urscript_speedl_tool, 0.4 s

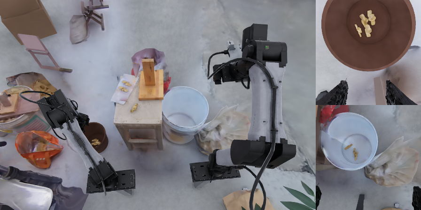R 253 522 444, -4 89 45, 100 -1 9, 94. L -475 982 451, 1 100 0, 33 0 94, 43. Camera 834, -2 85 53, 100 2 0

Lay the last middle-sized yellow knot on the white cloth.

speedl(in_tool([0.000, 0.000, 0.000, 0.00, 0.00, 0.00]), a=5) # right
rq_move(0) # right
speedl(in_tool([-0.028, 0.011, -0.099, 0.00, -0.01, 0.09]), a=5) # left
rq_move(138) # left
